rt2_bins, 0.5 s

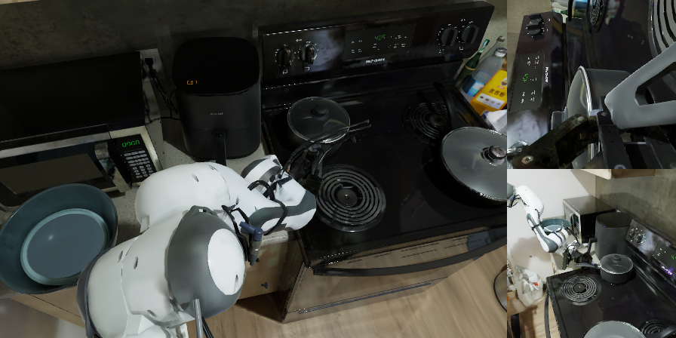R 667 -353 131, 54 -82 -18, -14 11 -98, 17. Camera 139 -34 887, 56 -13 -82, -23 -97 0

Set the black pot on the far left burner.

0 128 128 128 128 128 128 241
